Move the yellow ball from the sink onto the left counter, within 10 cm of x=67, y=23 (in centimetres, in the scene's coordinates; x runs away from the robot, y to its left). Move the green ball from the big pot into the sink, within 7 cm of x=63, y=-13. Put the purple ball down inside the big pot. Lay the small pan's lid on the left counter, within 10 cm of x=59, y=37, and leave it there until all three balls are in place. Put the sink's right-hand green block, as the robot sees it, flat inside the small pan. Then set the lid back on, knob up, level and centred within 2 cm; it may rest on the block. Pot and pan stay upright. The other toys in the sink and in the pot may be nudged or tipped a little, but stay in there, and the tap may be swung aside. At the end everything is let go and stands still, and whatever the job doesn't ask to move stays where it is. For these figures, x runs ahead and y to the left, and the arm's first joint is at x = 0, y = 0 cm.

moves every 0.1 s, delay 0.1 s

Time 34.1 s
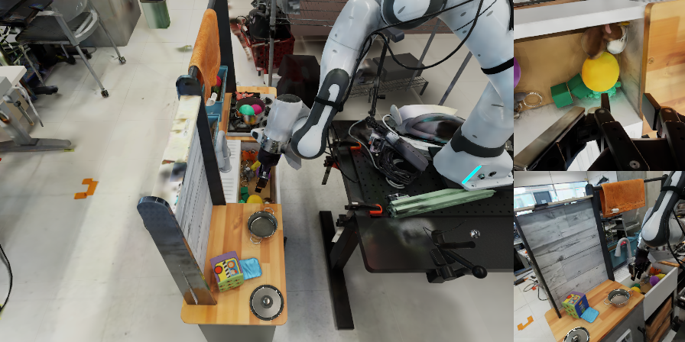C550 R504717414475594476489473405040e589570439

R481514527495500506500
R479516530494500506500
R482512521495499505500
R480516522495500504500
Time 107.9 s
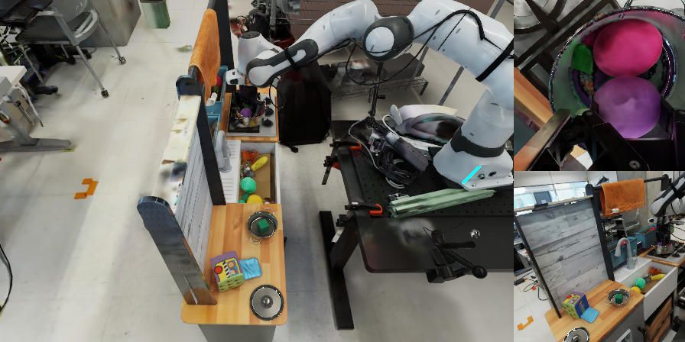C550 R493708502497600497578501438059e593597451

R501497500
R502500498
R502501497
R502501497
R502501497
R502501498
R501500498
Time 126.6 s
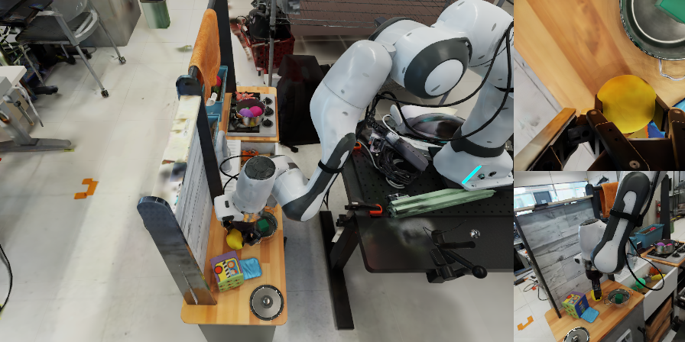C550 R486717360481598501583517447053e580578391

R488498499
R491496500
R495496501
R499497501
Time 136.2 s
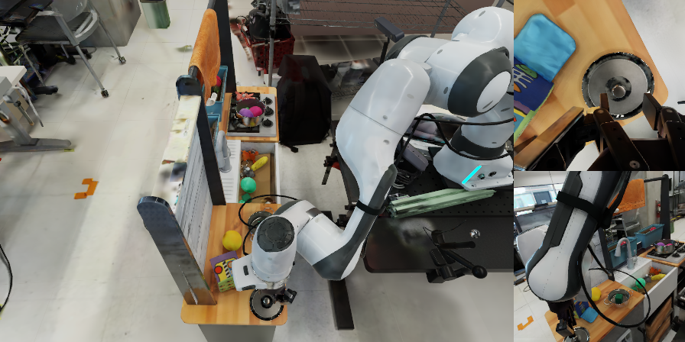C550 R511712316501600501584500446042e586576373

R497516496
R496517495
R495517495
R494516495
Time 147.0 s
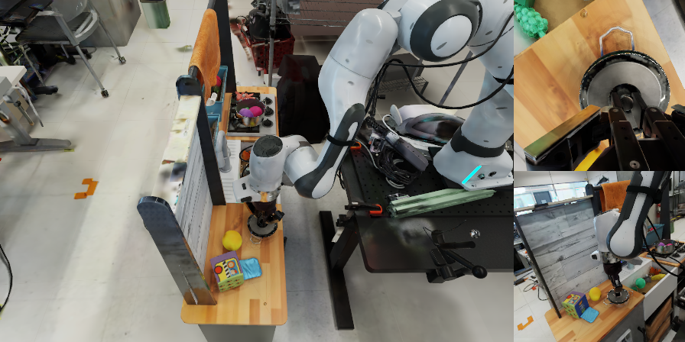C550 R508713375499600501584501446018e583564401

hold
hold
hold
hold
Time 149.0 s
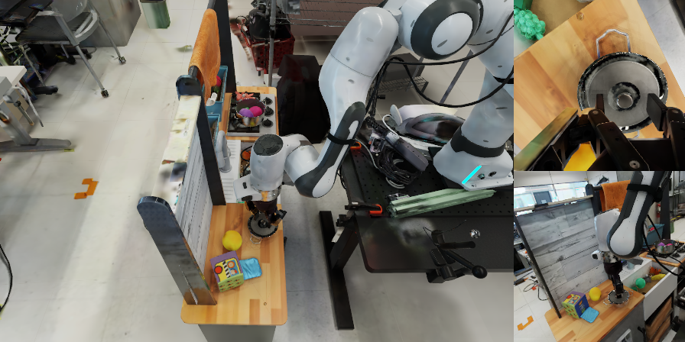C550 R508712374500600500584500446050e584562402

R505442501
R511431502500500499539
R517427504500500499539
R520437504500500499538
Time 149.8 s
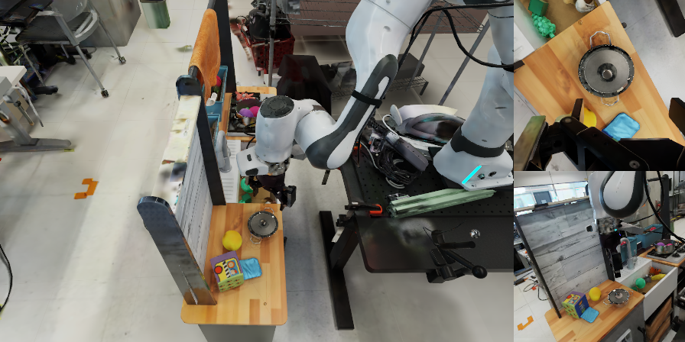C550 R512683374500600500584500446089e595542404

R502499502
hold
R498498501
R498498500
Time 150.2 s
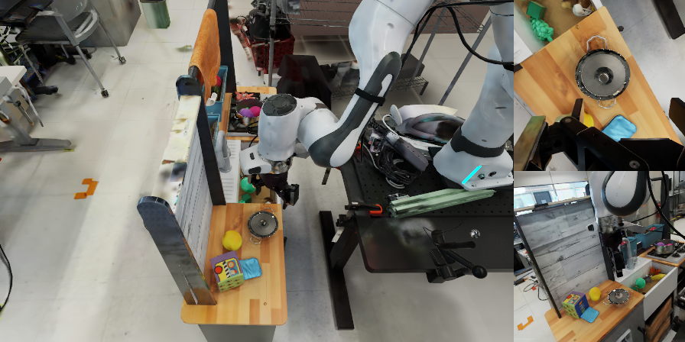C550 R513684375500600500584500446089e596541404

R498498499
R498499499
R498499499
R498499499
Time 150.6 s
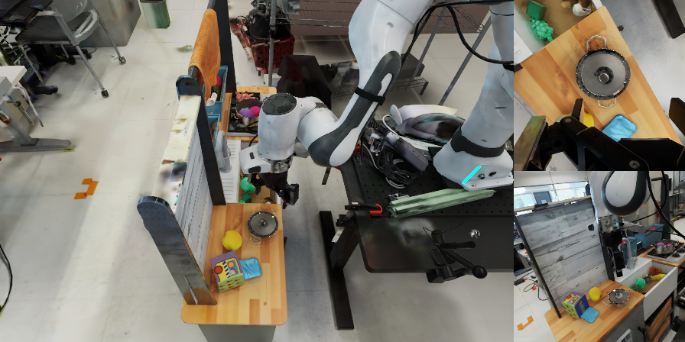C550 R513684375500600500584500446089e596541405

hold
hold
hold
hold
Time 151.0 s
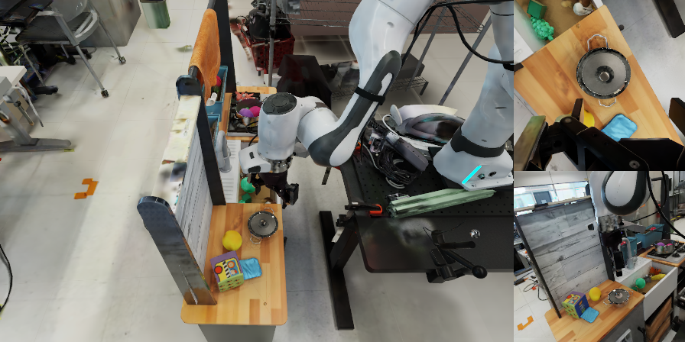C550 R513683375500600499584500446089e596541405

hold
hold
hold
hold
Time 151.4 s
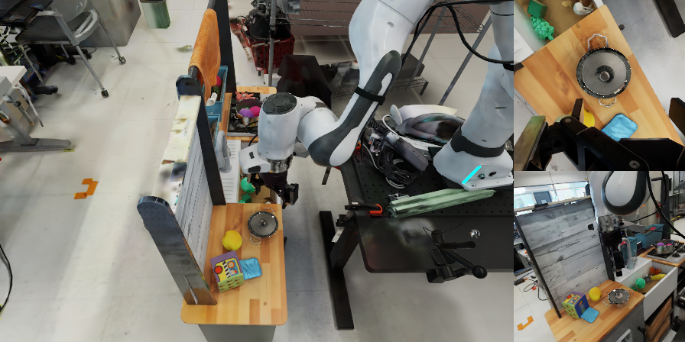C550 R513683375500600499584500446089e596541405

hold
hold
hold
hold
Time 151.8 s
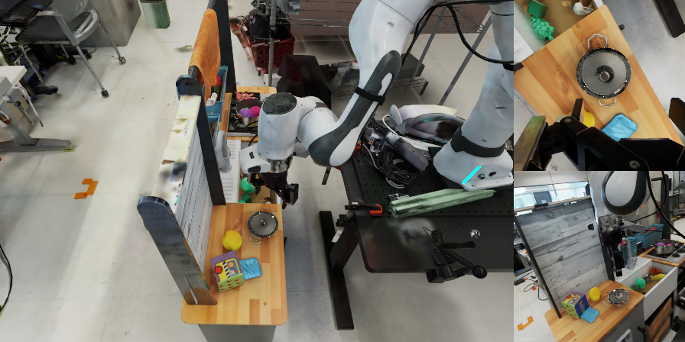C550 R513683375500600499584500446089e596541405

done
